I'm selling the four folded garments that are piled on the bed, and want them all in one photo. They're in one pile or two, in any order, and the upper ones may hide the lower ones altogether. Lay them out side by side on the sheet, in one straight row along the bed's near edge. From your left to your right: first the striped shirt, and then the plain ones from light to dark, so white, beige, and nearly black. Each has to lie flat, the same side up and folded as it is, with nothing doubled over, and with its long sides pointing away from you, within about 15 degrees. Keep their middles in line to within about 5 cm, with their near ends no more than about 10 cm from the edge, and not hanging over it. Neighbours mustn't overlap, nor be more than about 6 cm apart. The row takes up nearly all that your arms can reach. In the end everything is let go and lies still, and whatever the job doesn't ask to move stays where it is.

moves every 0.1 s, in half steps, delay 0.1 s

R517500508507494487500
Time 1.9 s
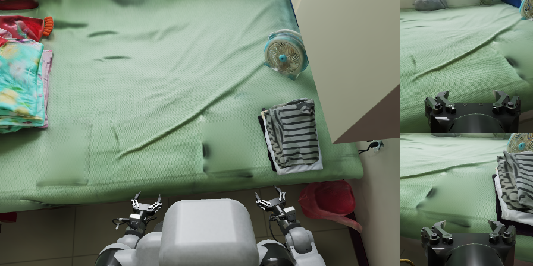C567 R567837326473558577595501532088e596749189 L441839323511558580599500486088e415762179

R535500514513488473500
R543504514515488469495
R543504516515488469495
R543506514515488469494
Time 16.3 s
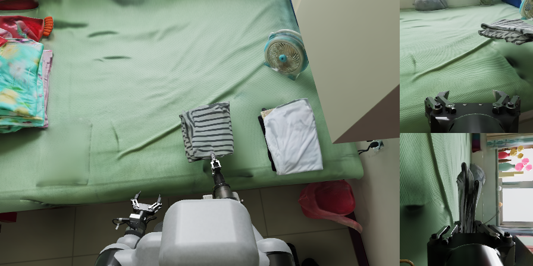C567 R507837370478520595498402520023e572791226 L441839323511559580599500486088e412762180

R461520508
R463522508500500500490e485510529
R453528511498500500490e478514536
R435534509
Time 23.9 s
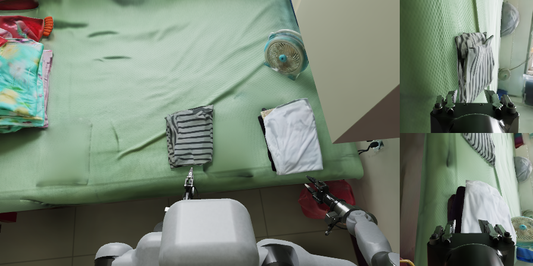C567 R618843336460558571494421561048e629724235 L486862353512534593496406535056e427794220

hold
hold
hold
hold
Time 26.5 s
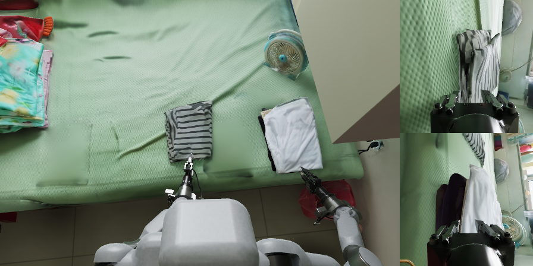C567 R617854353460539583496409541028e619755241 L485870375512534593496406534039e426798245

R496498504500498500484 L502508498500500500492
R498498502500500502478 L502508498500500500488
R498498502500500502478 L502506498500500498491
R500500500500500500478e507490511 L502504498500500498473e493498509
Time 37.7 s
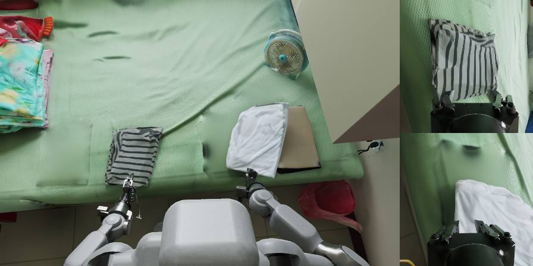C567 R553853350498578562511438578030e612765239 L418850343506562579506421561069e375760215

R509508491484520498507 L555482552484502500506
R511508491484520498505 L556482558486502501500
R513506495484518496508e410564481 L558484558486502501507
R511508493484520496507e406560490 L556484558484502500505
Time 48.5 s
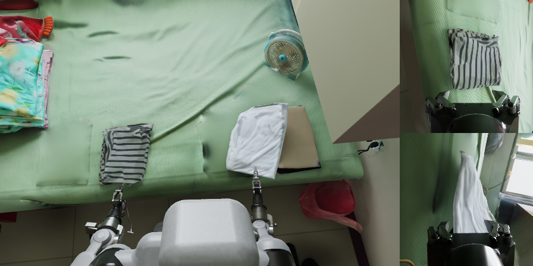C567 R565861354504517598479404518071e575786215 L410839322501567574501426567087e381745192

R508500519
R505500507500500502485
R502498500500500502485
R500496498500500500474
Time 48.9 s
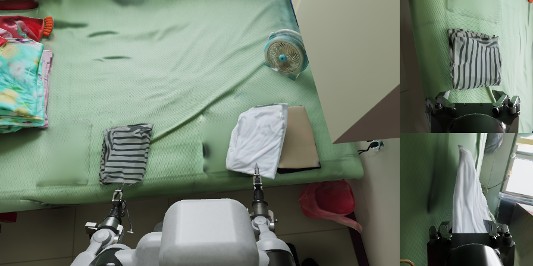C567 R566860358504517598480404517064e576787217 L410839322501567574501426567087e381745192

R498494498500500500482
R498494496498500500473
R500494496498500500482
R500496498500500500463
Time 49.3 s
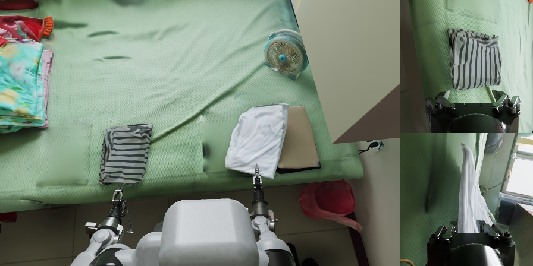C567 R566859358504517598480404518033e576786217 L410839322501567574501426567087e381745192

R500500498500500500471
R500502498500502500473
R502502498500502500474
R500502498500500500474e506498503
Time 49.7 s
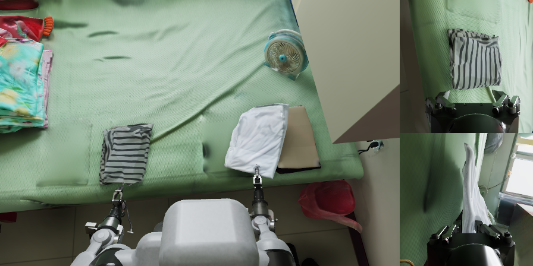C567 R566859358504517598479404518027e576786217 L410839322501567574501426567087e381745192

hold
hold
R498488500
R494474501
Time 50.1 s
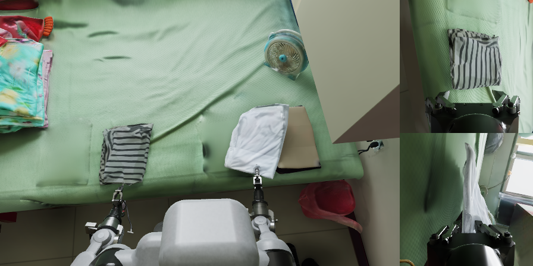C567 R566859358504518598479404518026e577786217 L410839322501567574501426567087e381745192

R496478502
R498488502
R500494500
R500496500
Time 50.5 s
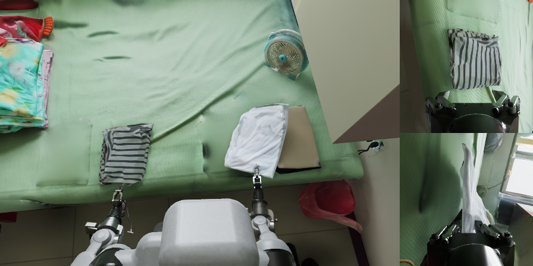C567 R565856358504518598479404518026e578785216 L410839322501567574501426567087e381745192

R500496500
hold
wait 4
R473494507501492506490
R444488514501486512490
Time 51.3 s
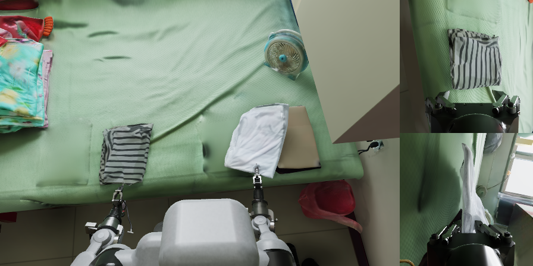C567 R565856358503517598480404518026e578785216 L410839322501567574501426567087e381745192

R428484519501482514490
R427484521501480514490
R428492519501482514490
R426498518501484514490
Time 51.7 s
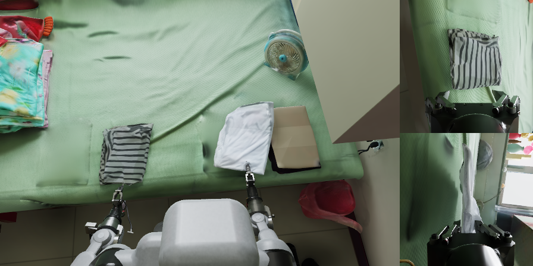C567 R551853361489517598487402515026e579785218 L410839322501567574501426567087e381745192

R446502513499490510490
R447504509499490508490
R437506510499486510490
R443504508501488510490
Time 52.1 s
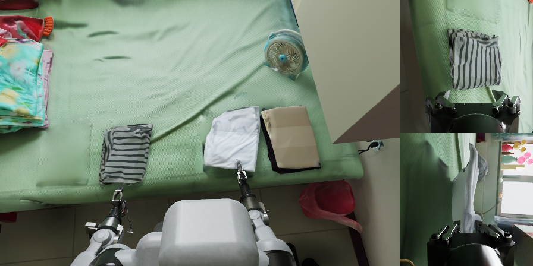C567 R539854363479516596493401515026e578787221 L410839322501567574501426567087e381745192

R445506506499492506490
R435512505496494504490
R429508505498492504490
R431508503498492502490
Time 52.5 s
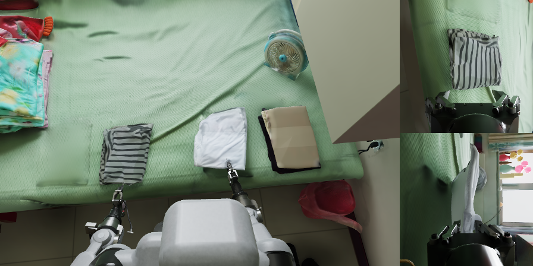C567 R527855364473516595496401515026e575789225 L410839322501567574501426567087e381745192

R430510501498494502490
R430508501498494504490e490510523
R430510501496492502490e493508525
R429512503496492500490
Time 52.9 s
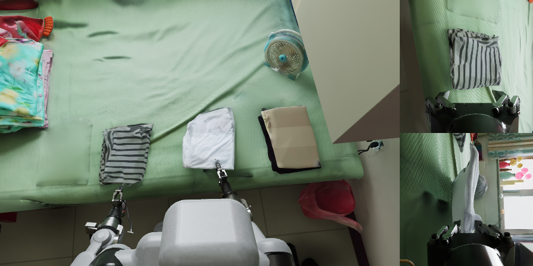C567 R513856364468517593497401517026e571792228 L410839322501567574501426567087e381745192

R432510501498494502490
R428512497498494504490
R428516495496494502490e485510527
R436514493496494502490e493508527
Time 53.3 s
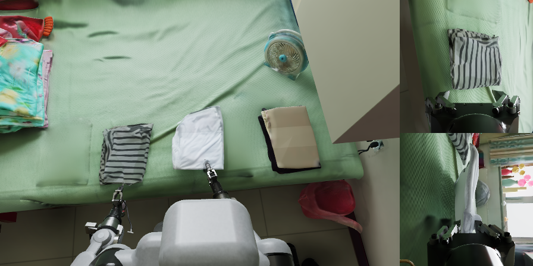C567 R500859364464518592497402519026e567794231 L410839322501567574501426567087e381745192

R437516489496494500490
R441522486494498499490
R443518486494498501490
R459516484e492504515
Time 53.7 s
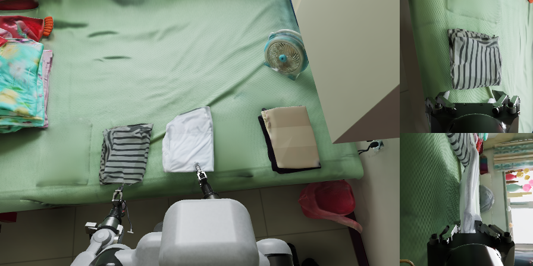C567 R488862362462521590497402522026e564795234 L410839322501567574501426567087e381745192

R471516485496500498490e502502516
R472516483
R477512488496498500490
R485508492
